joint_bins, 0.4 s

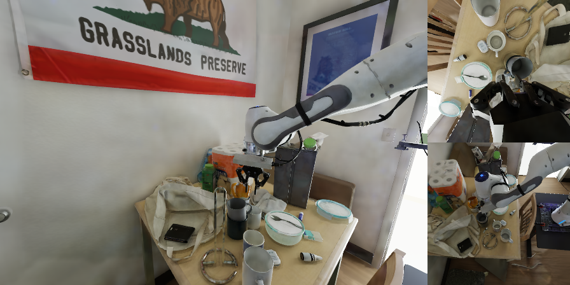R joints 4 22 3 -101 -4 124 70, 653 72 229, 3 -3 -100, 88 48 1, 33. Camera 262 582 563, 77 -60 -20, -61 -79 2

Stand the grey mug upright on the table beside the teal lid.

134 137 125 132 129 132 157 97
